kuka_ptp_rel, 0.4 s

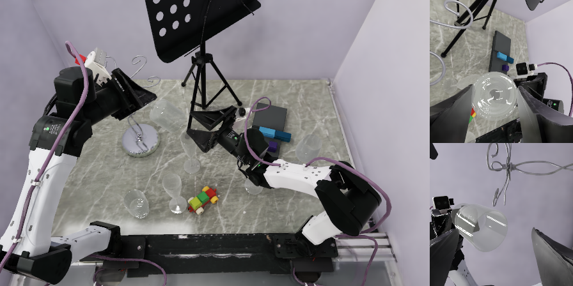R joints 44 87 40 53 -3 96, 293 43 303, 68 72 15, 4 16 -99, 90. L joints -14 66 86 -44 16 -41, 292 168 407, 80 -47 -37, -11 -73 67, 55. Camera -180 5 966, 52 -3 -85, -2 -100 2

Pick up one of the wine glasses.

R: PTP_REL {A1 -4.19, A2 -5.97, A3 5.43, A4 -22.08, A5 -6.88, A6 -14.32}
R: GRIP(89.7)
L: PTP_REL {A1 -1.63, A2 10.63, A3 11.51, A4 -4.64, A5 2.12, A6 16.43}
L: GRIP(38.7)
